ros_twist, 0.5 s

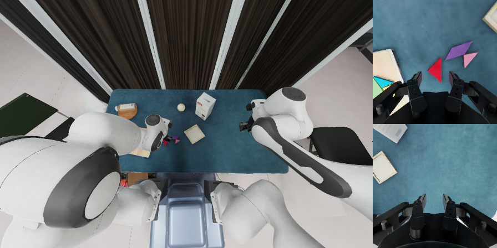R 358 -336 244, 0 0 -100, 6 -100 0, 36. L 340 165 48, -1 0 -100, -31 -95 0, 57. Camera 104 2 879, 40 1 -92, 3 -100 0

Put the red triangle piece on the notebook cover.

right_twist: {linear: {x: 0.000, y: 0.000, z: 0.000}, angular: {x: 0.00, y: 0.00, z: 0.00}}
right_gripper: {position: 0.036}
left_twist: {linear: {x: 0.002, y: 0.005, z: -0.029}, angular: {x: 0.00, y: 0.00, z: 0.00}}
left_gripper: {position: 0.057}
